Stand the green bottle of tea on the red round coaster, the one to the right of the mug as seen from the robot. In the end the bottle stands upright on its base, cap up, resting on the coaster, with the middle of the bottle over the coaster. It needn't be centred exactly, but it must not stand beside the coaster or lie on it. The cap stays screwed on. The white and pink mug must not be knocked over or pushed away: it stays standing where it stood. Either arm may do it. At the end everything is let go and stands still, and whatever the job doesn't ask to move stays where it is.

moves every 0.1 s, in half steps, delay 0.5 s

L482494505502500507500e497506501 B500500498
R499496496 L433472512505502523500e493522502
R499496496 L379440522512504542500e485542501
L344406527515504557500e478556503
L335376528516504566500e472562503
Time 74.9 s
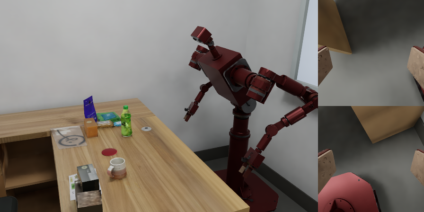C520 R552732816449584481498520598075e647632851 L616732619447583481500522597074e713633646 E500550

L350356529516506568500e470562503
L381356522514506561500e470556501
L417378517511506550500e473544498
L453424508505504531500e484528499
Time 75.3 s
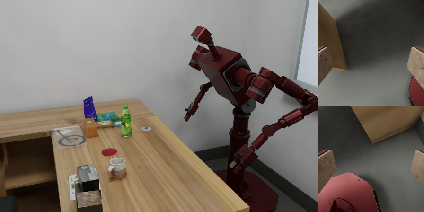C520 R552732816449584481498520598075e647632851 L593720624425566489497514599074e710640646 E500550

L483472501501502511500e492512498
L496494501
hold
hold
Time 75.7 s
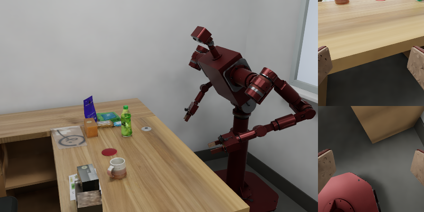C520 R552732816449584481498520598075e647632851 L568694629405531497497502600074e705650647 E500550

hold
B505499500
B509497500
B514496500
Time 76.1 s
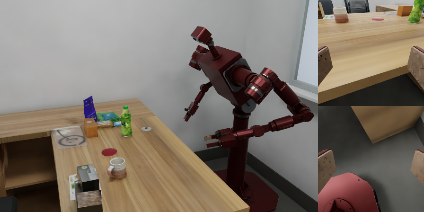C520 R552732816449584481498520598075e647632851 L564687630402522498498499600074e703653647 E500550

B517495500
B518495500
B518495500
B518494500
B517494500
B517494500
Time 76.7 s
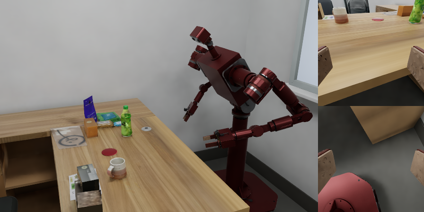C520 R550732816449584481498520598075e644632851 L561687629402522498498500600074e700653646 E500550

B517494500
B518495500
B518495500
B518495500
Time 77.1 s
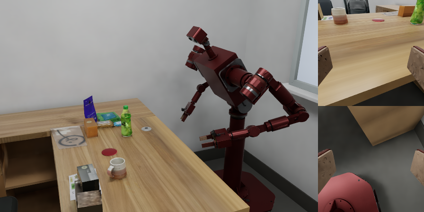C520 R545732816449584481498520598075e640632850 L557687629402522498498500600074e696653646 E500550

B518494500
B518494500
B513495500
B508497500
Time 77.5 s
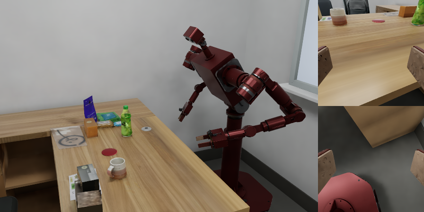C520 R540732816449584481498520598075e634632850 L551687629402522498498500600074e690653646 E500550

hold
hold
hold
hold
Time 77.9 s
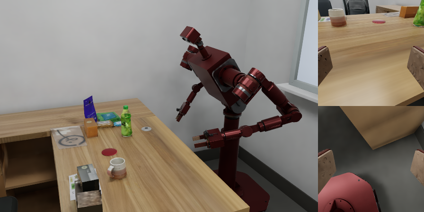C520 R536732815449584481498520598075e630632850 L547687629402522498498500600074e686653646 E500550

L495502503e496504505
L478506510503500503500e484522505
L456508519507500504500e467544504
L433508531511502506500e449564502
L410506544510504509500e428578502
L392498555509506511500e409584502
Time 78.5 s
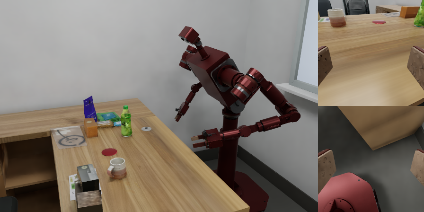C520 R534732815449584481498520598075e629632850 L545687629402521499499500600074e683655646 E500550

L376488569511510512500e392586496
L368476581509514511500e377582498
L363460592507516511500e362572497
L364446601507518511500e355560495
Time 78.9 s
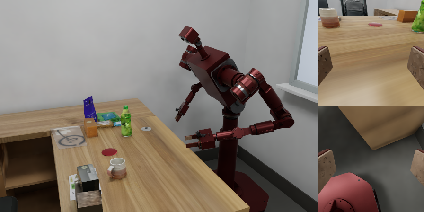C520 R534732815449584481498520598075e629632850 L534689634402518501500493600074e675664646 E500550

L372434603498520512500e351544491
L384428603494522511500e354528490
L398426599492520510500e360514490
L415428592491518510500e372502492
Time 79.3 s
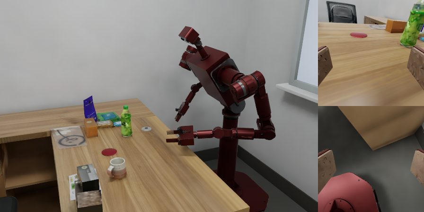C520 R534732815449584481498520598075e629632850 L503685653401509512510486598074e647683645 E500550

L432434581489514509500e389494493
L447444565489512507500e410488494
L464458547490508505500e434488495
L479476527e463492498
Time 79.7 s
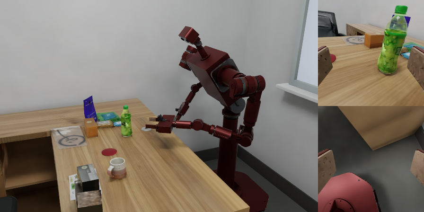C520 R534732815449584481498520598075e628632850 L478671676404503527527490596074e617690644 E500550

L493492508e487496500
hold
hold
hold
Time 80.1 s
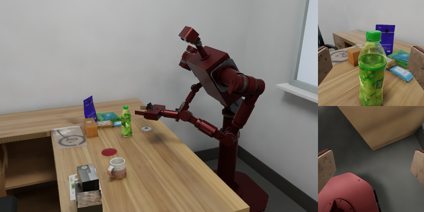C520 R534732815449584481498520598075e629632850 L467661689406500535535498594074e599690643 E500550

hold
L488502505
L477504507
L474502508e471494491
L474502508e470492488
L475502506
L476502509
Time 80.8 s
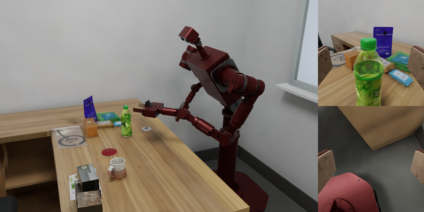C520 R534732815449584481498520598075e629632850 L464660692407501536536500593074e593688642 E500550

L476502509
L474500508
L473500510e472490495
L483498507e477492486
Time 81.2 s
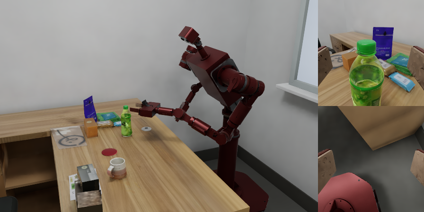C520 R534732815449584481498520598075e628632850 L459660694407501536536499593074e589687643 E500550

L484498505
L477500507
L475498511
L482498509
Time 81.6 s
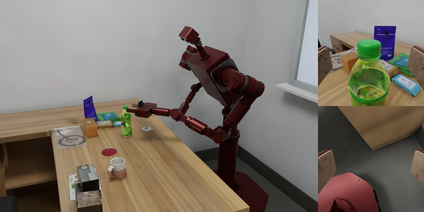C520 R534732815449584481498520598075e628632850 L453660696407500536536498593074e584685644 E500550

L484500505e482492492
L481500506e478490491
L488498504
L496498501497502501460
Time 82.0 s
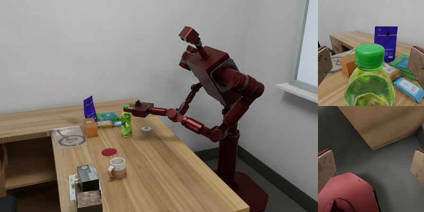C520 R534732815449584481498520598075e628632850 L449661697407501536536500593074e580684644 E500550

L498500499500502500460
L500500500500500500460
L500500500500500500463
L500500500500500500471
